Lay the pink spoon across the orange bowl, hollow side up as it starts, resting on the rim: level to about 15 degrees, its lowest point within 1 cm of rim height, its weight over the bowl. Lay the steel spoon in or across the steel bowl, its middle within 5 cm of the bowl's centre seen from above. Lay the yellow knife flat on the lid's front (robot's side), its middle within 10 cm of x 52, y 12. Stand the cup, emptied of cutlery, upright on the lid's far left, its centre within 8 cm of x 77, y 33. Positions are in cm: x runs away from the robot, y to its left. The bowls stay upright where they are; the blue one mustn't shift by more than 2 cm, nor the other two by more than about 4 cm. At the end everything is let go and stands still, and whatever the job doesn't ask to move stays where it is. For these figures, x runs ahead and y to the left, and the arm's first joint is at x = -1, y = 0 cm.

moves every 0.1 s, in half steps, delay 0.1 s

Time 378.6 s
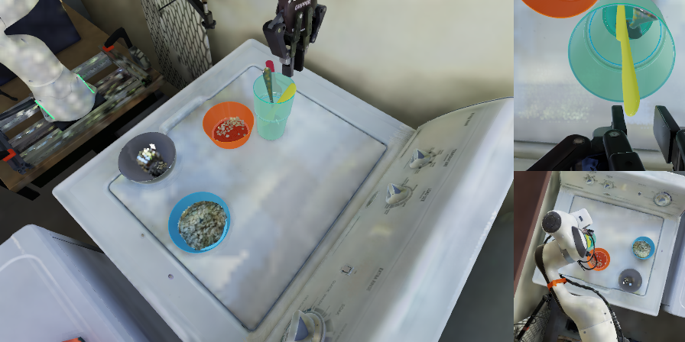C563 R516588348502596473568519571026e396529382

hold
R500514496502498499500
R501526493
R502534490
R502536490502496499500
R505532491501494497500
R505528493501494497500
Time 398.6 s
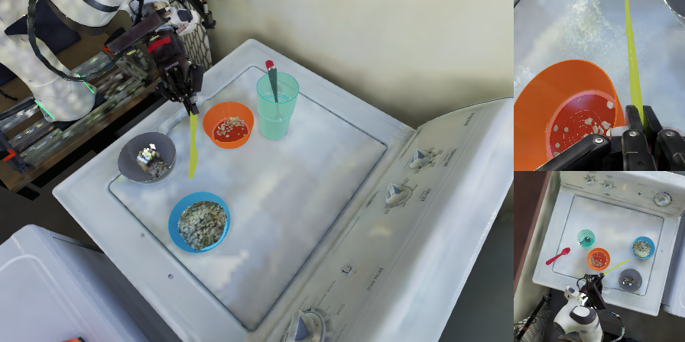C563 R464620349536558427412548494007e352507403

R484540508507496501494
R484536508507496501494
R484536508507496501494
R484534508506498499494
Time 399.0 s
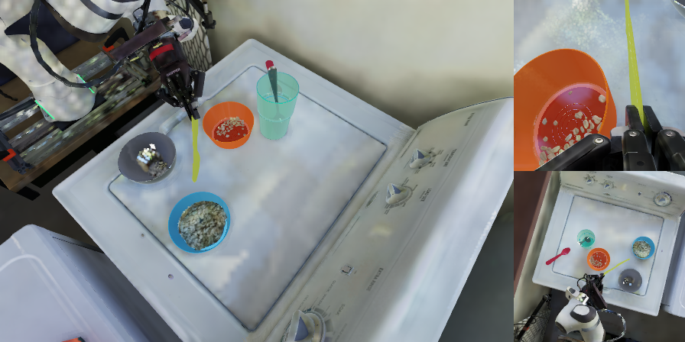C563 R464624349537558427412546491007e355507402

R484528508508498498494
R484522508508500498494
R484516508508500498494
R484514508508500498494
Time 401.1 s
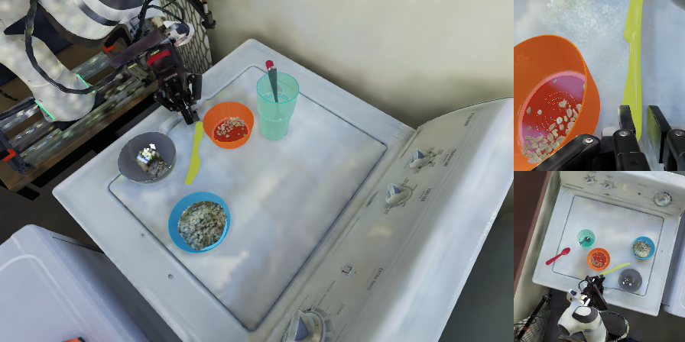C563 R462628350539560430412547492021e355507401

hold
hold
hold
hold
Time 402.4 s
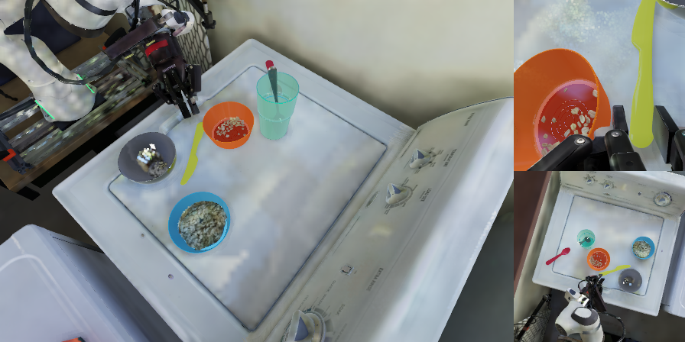C563 R462622351535562430414551502025e351507404

R527452529528538489500
R546446526529540490500
R561440524529540490500
R570438526530540492500
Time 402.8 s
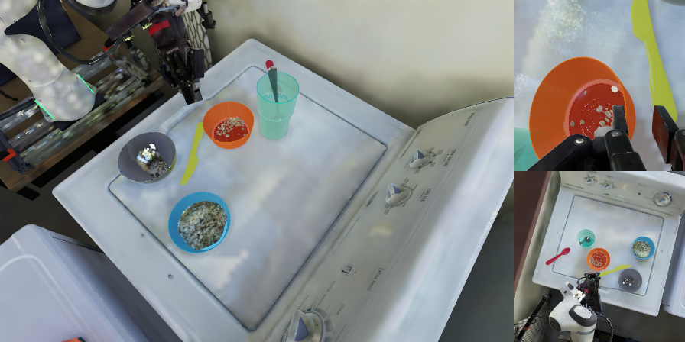C563 R466613354529569433422557525025e348507406

R576442528532540493500
R581446529533542495500
R584448530533542495500
R585450532536540496500
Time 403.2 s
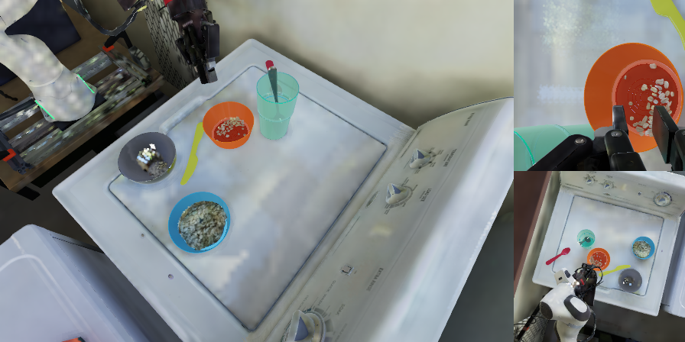C563 R476600356523575438435559548025e352507404

R586458534536540496500
R587466533538542495500
R589480532538542495500
R592494533539544494500
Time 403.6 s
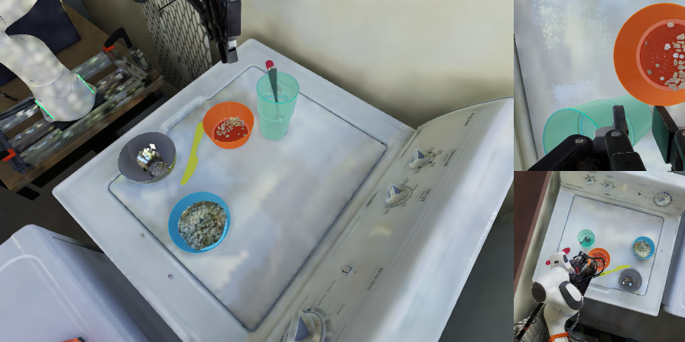C563 R488589358518582446451555568025e360508401

R589516528538540495500
R581532525534536497500
R564540522529528499500
R545548520521520503500
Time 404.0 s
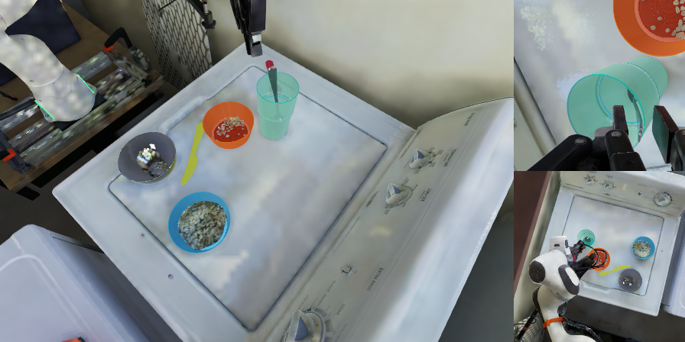C563 R500587358516588455469548582025e371512396

R529548519518514505500
R518546518515510508500
R511544517512506507500
R508540516512506507500
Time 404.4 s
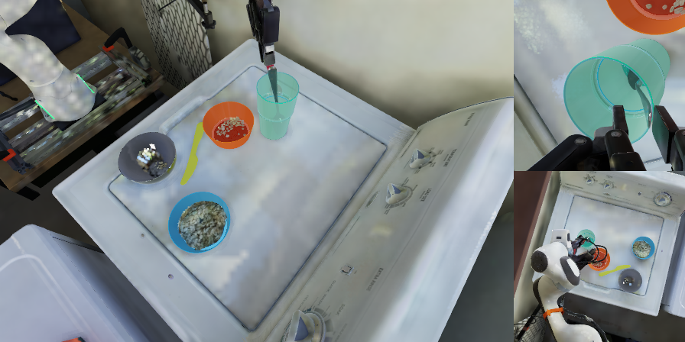C563 R505591357515590458476544587025e377514393

R505540515511506508500
R507538514512504507500
R506540513512504507500
R504536513510504506500
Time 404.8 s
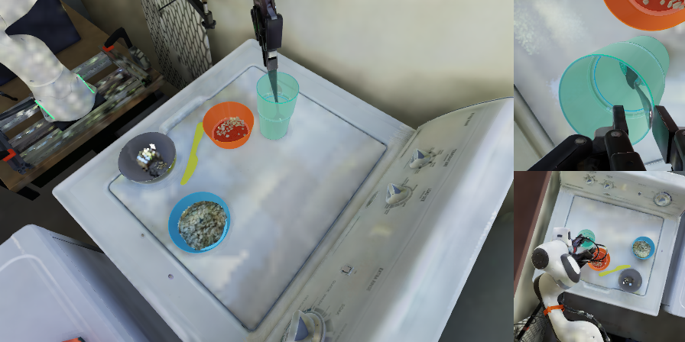C563 R507594357514590460478543588025e379516392

R503532514510504506500
R501526515510502506500
R499524516508500507500
R497522517508500507500
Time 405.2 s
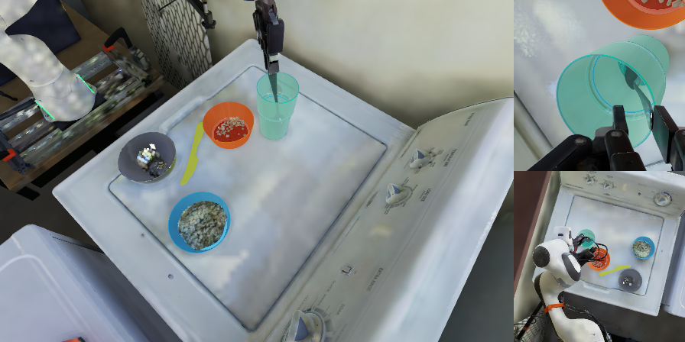C563 R507595357513591460479542588025e380516391

R497524517508500507500
R498520514507500505500
R499514512505500506500
R497506508
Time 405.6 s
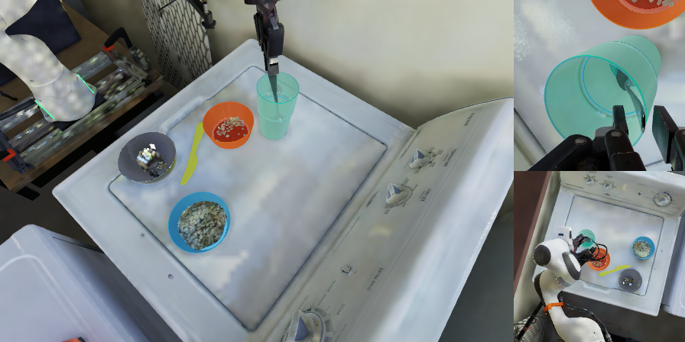C563 R507597358512592463479539590025e381517391

R497500504
hold
R497496499
hold
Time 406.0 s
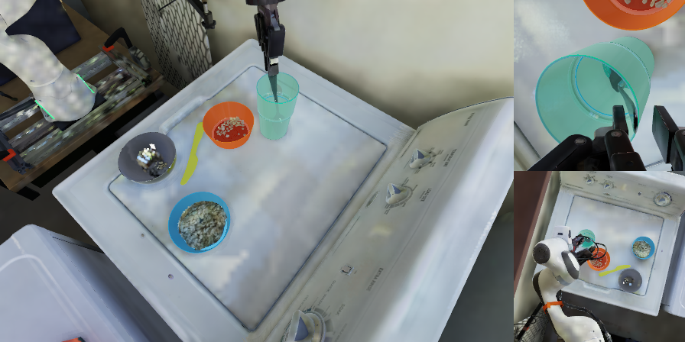C563 R507598359510593464478538590025e382517391

hold
hold
hold
R497500499499500498476
R497500499499500498476
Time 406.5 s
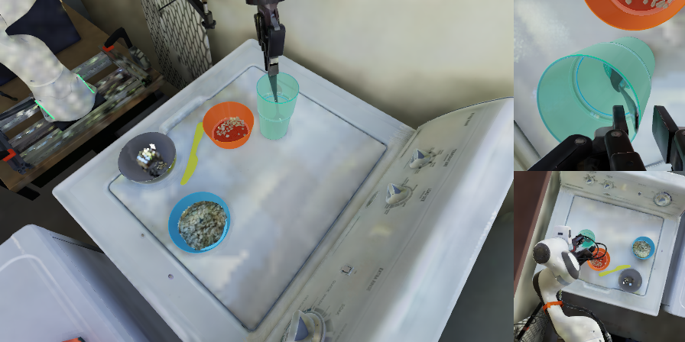C563 R507598359510593464478538590023e382517391

R497500499499500498479
R497500499499500498489
hold
hold
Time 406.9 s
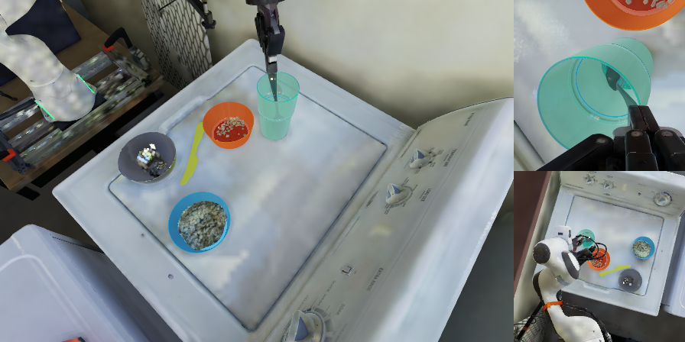C563 R507598359510593464478538590004e382517391

hold
hold
hold
hold
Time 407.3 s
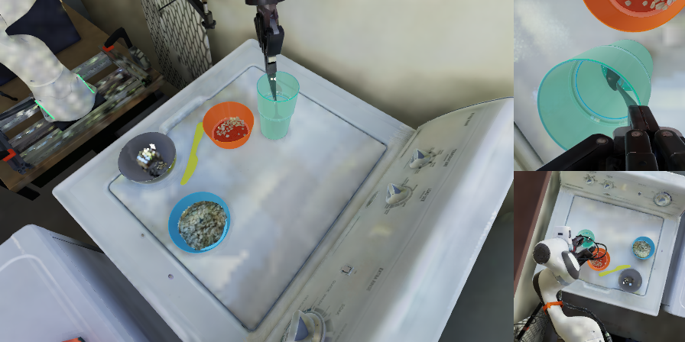C563 R507598359510593464478538590004e382517391

hold
R503488501
R501478502
R501458506
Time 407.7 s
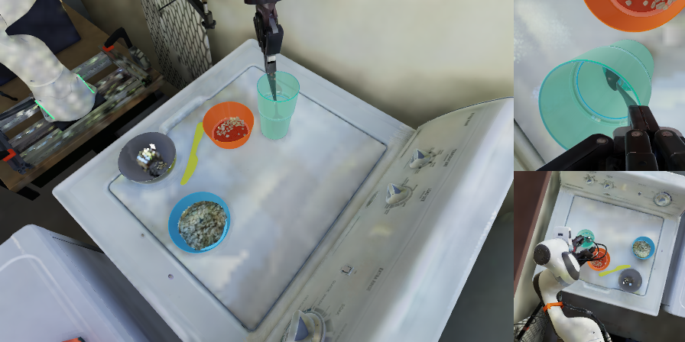C563 R507597359511592464478538590004e381517391

R498440510
R494410516
R492388524
R490372529503498505497
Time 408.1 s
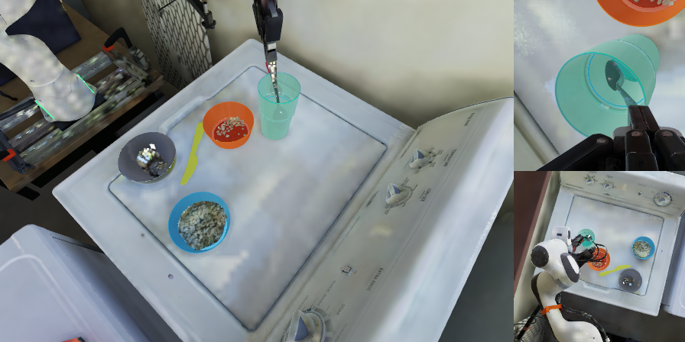C563 R507589359513592462480540589004e379515392

R492366533504498507497
R493366532504498507497
R494370529504498507497
R500412522504498507497
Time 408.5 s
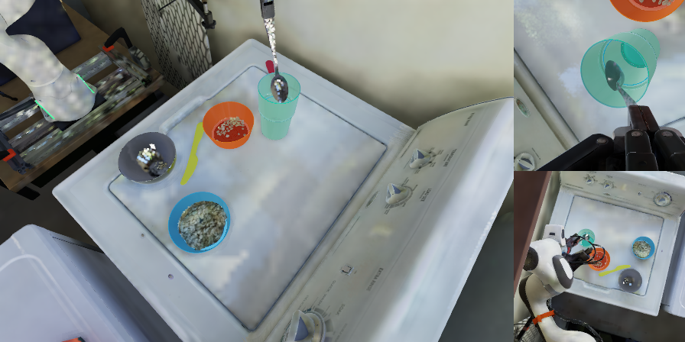C563 R505568363513591462479540589004e376514395

R503452514505498506497
R504488509505500506497
R505504506506500508497
R507508505506500508497
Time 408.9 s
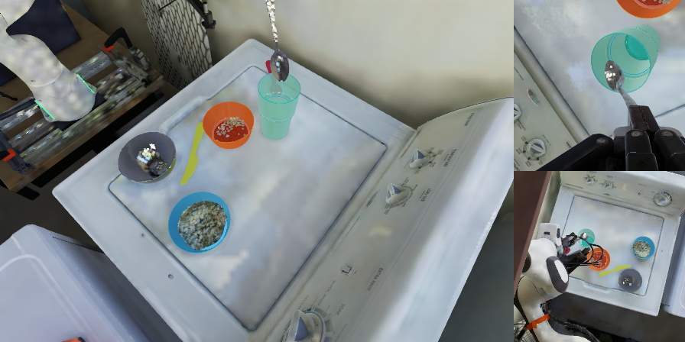C563 R504559364514591461479541589004e376514395

R507506505505500506497
R511502504504498505497
R508498503
R505494502
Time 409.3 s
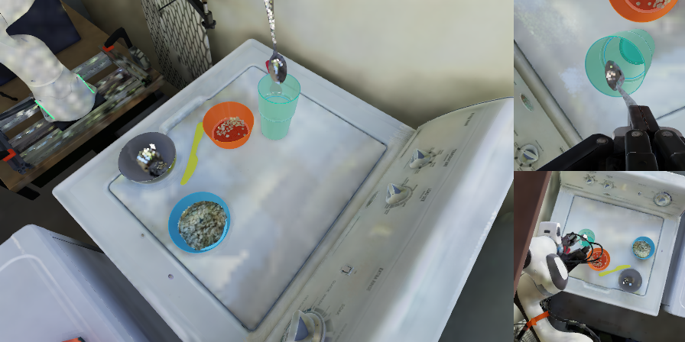C563 R504561365511592463478538590004e378515395

R503494501
R500496500
hold
hold
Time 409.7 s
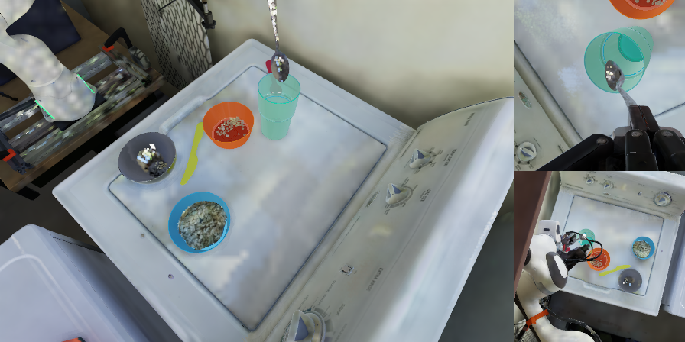C563 R505560365511593464477538590004e379515394

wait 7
R469496491490506498497
R441490484481510498497
R414498475471516496497
R400504469466518494497
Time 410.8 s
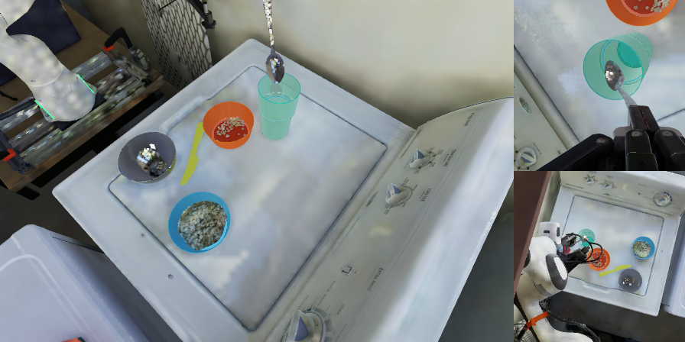C563 R502560365509592462478539589004e377514395

R398514465463518492497
R402530463462518490497
R406540462462518490497
R407548461463516489497
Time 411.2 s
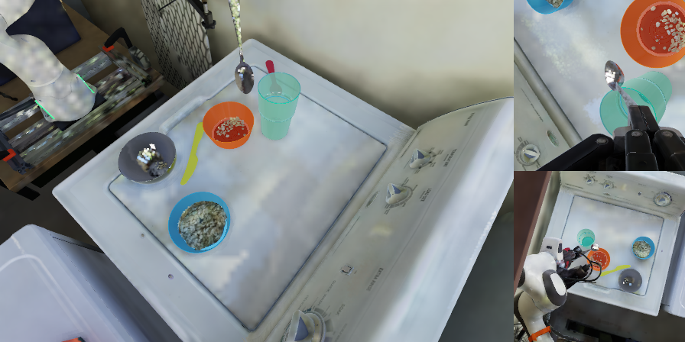C563 R489563362505585448486552584004e366510400

R433534468472510489497
R436532469472510489497
R436534469471510490497
R431540467468512489497
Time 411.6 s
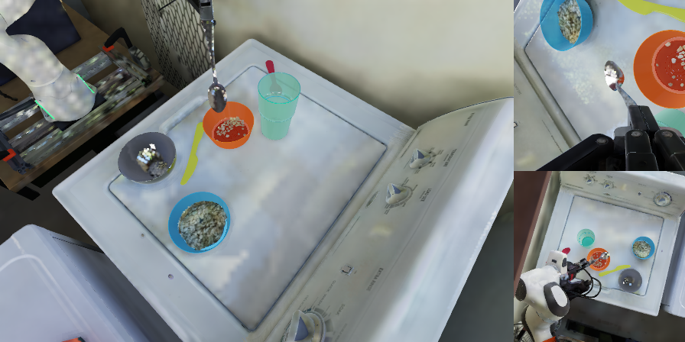C563 R478570359501578438492562578004e357508403

R446530475474508488497
R445534478475506490497
R443534479475506490497
R436540478474506488497
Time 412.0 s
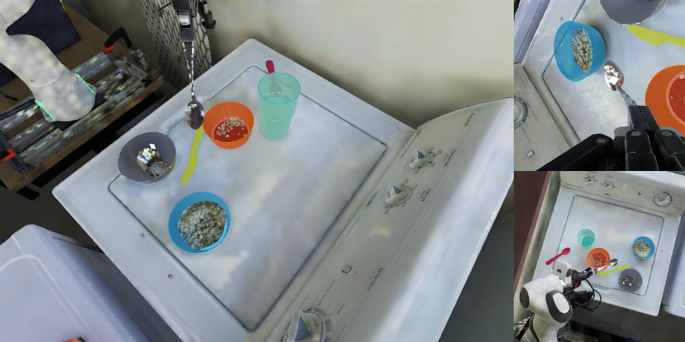C563 R468578355497571430497570571004e352507406

R452530483479504488497
R450532484481502489497
R448536485482500491497
R443544483482500491497
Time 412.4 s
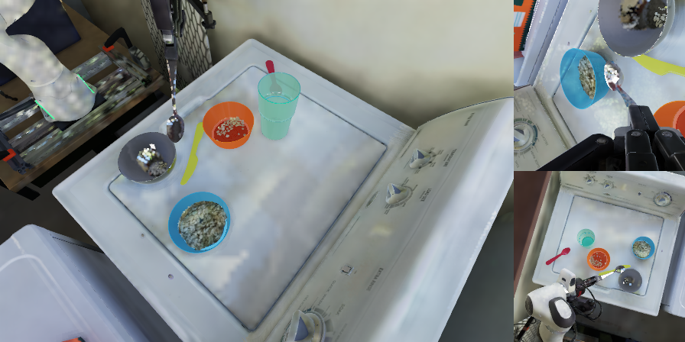C563 R459585353495566425501575566004e347507408

R457532485486498489497
R460536486487498491497
R459540484488496490497
R459546484488496490497
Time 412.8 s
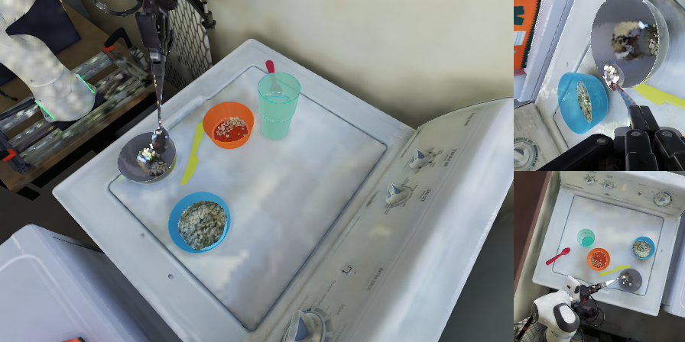C563 R450594351493563422502578563004e344507409

R470536488490496489497
R480532487491496491497
R492526488491494491497
R498524487493494490497
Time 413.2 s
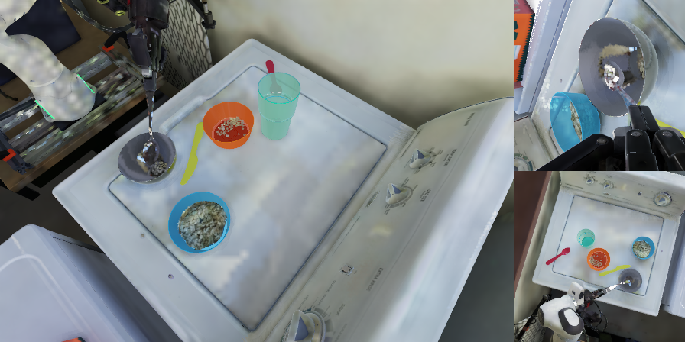C563 R444602350492561421503579561004e342507410

R504522489493494490497
R506518490494494492497
R510514493494494492497
R513512494494494492497
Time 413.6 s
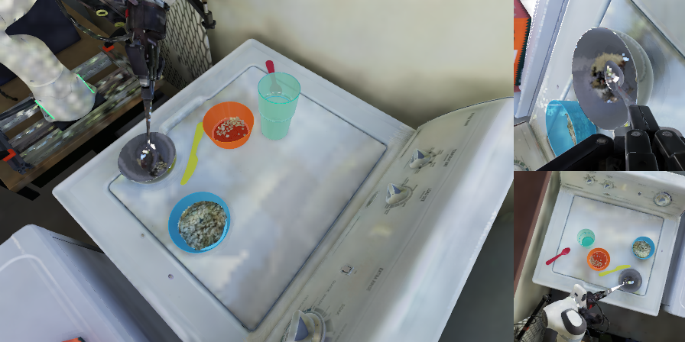C563 R441606348493560420504580560004e342507410

R513512496496494493497
R515514495496494493497
R515512495496494493497
R518508496496494493497
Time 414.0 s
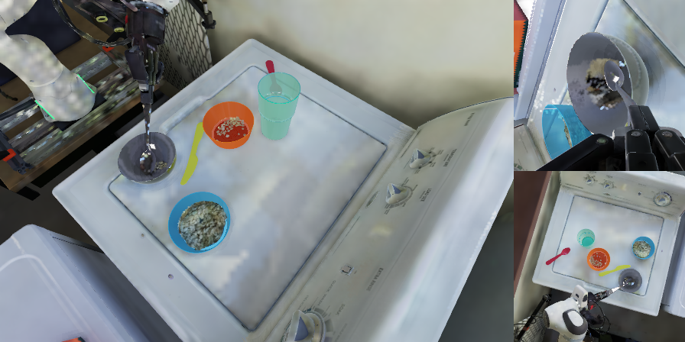C563 R440609348493560420504580560004e343507410

R519502497496494493497
R521498498496494493497
R521496498496494493497
R521496498496494493497
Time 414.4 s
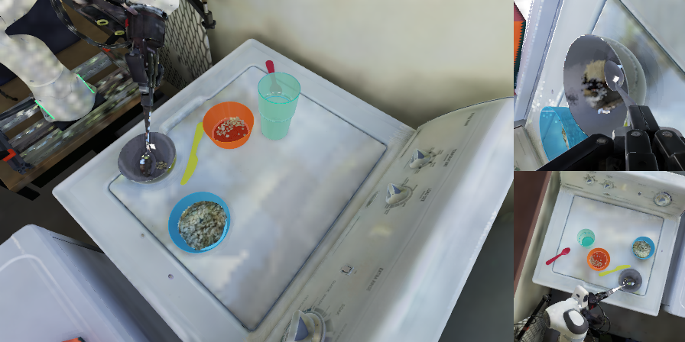C563 R440610348493560420504580560004e343507410

R521496498496494493497
R517496498496496493497
R511498499
R504498500
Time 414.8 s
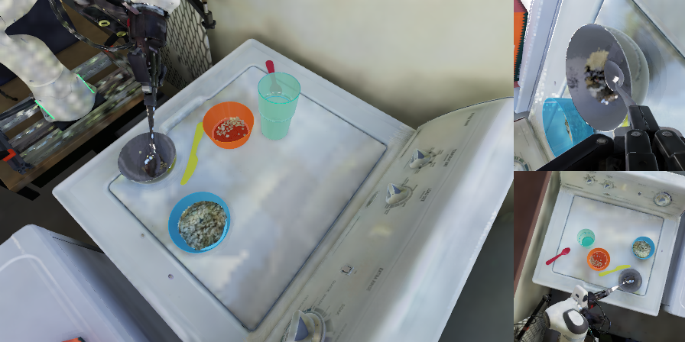C563 R442609347496559419505581559004e343507410

hold
hold
hold
hold
R500500500500500500525
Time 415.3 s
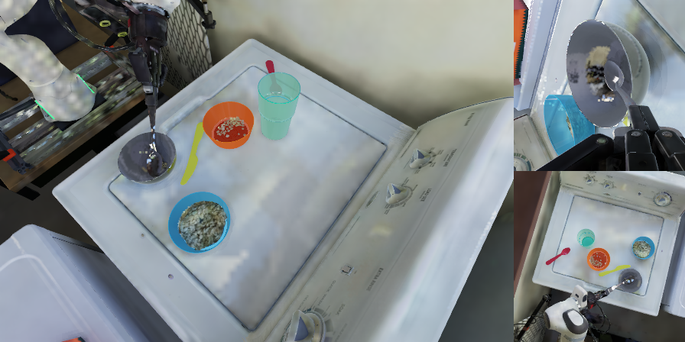C563 R443609347497559419505581558003e343507410

R500500500500500500525
R500500500500500500523
R500500500500500500514
R500500500500500500505
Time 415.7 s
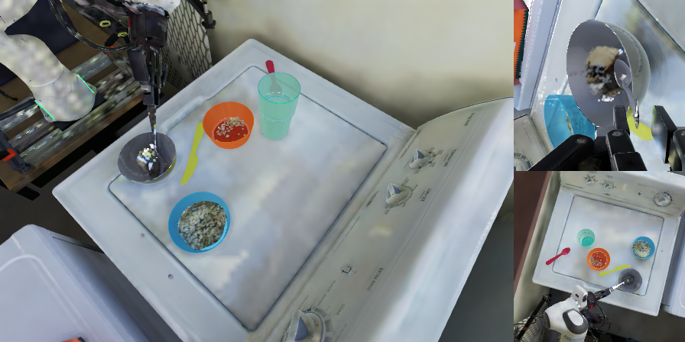C563 R443609347497559419505581558026e343507410

hold
hold
hold
hold
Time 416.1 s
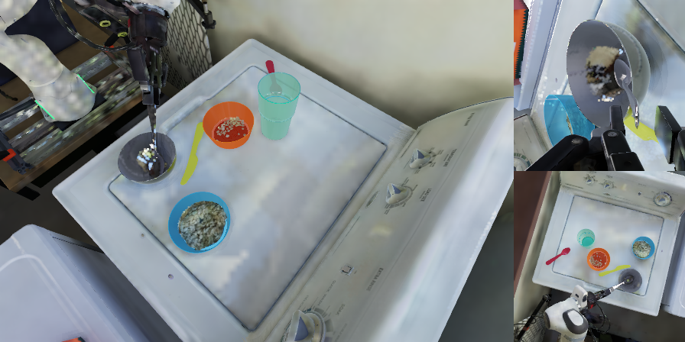C563 R443609347497558419505581558028e343507410

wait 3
R505484520
R513466540504500500500
R538454546512500497500
R556446546522502494500
R566446539527502496500
R576454528533502495500
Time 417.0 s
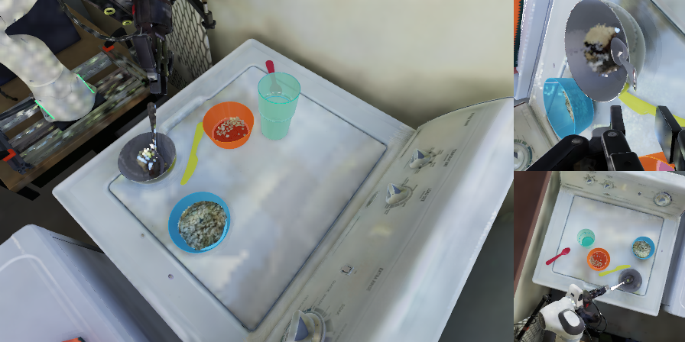C563 R449604352501562421508578562028e343507411

R585464519538502495500
R595474512539500494500
R572488507532500498500
R576494501535500499500
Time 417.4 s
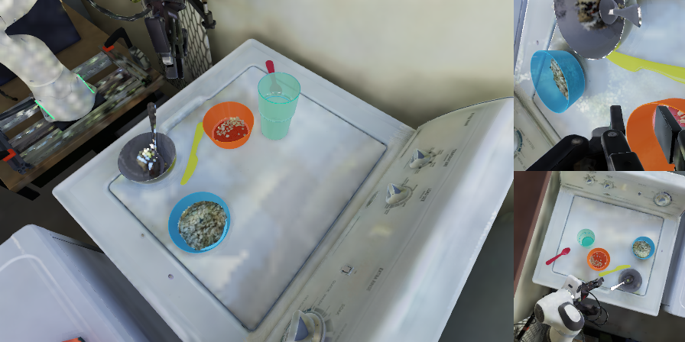C563 R460597354504572430513569572028e345507409

R581494496538498497500
R584492495540498496500
R590490483543498492500
R595492476547498491500
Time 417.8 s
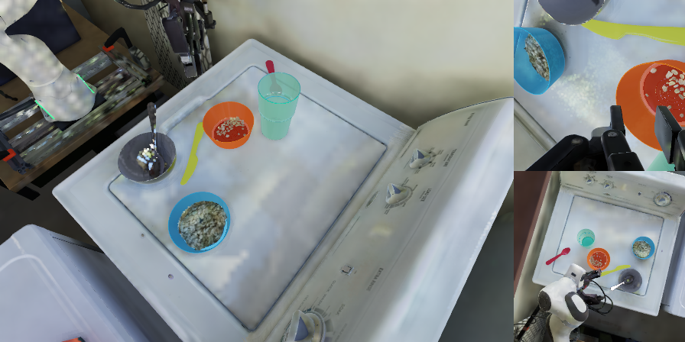C563 R470594353508581442516556581028e351507405

R584496477541498493500
R587498473543498492500
R591498473545496491500
R583500478540496491500
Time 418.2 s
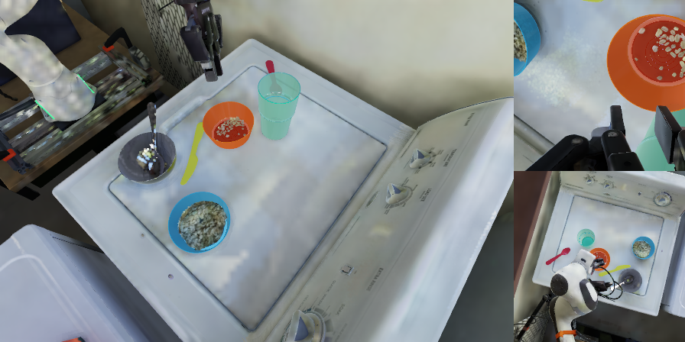C563 R481592348513590458519539590028e357508399

R587500473540496491500
R584504477539496490500
R584504481538494491500
R565506488530494494500
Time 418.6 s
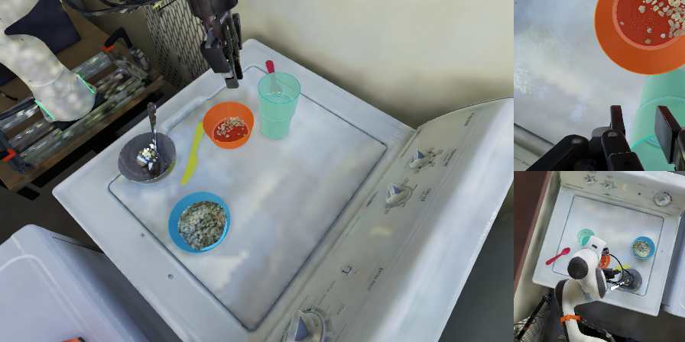C563 R491591344519595475521521595028e365510394

R558508492527494496500
R549510496525494497500
R544510499523494498500
R538510499521496498500
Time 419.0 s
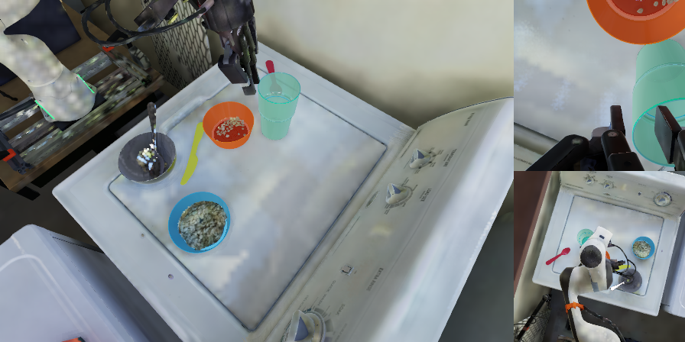C563 R498591340523596485521510597028e370512389

R534510501520496499500
R529510504520494499500
R527510505518494500500
R525510506518494500500
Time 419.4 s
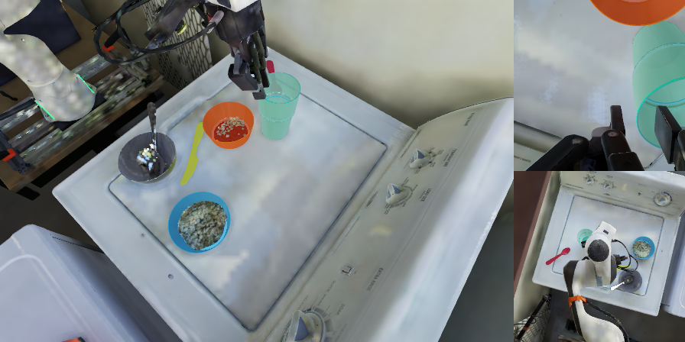C563 R503591339526596490522504597028e374514387

R521508507516494501500
R516508510515494504500
R509508514513494505500
R506508517512494505500
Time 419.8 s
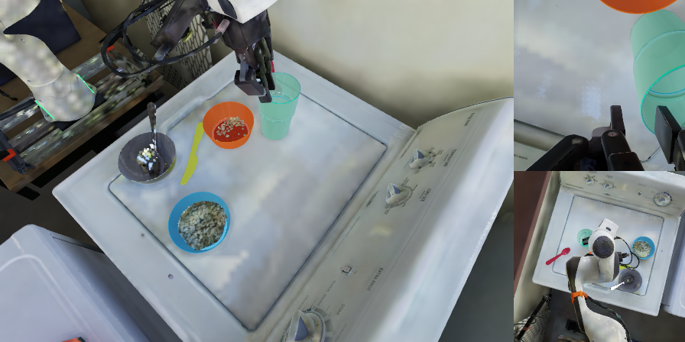C563 R505592337528596493522500598028e376515385

R504508518511494504500
R503508519509494505500
R503506514508494503500
R503504510505496502500
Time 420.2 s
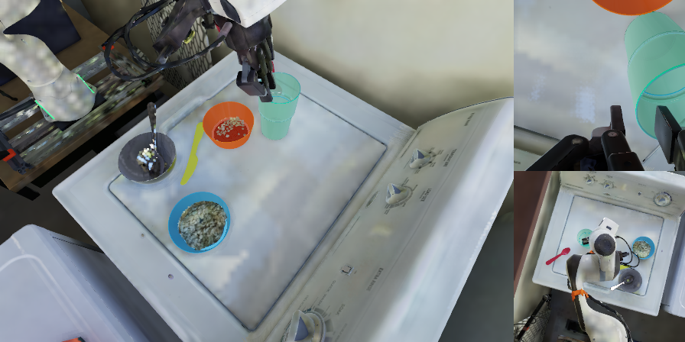C563 R505592338527596497521498598028e377516384

R503502505
hold
hold
hold
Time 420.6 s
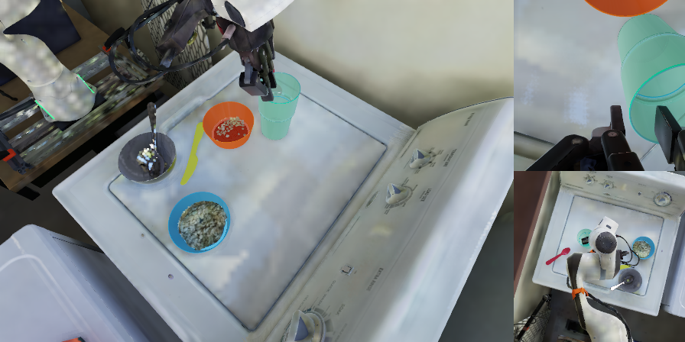C563 R506593339526597499519496598028e377516384

hold
hold
hold
R504518500
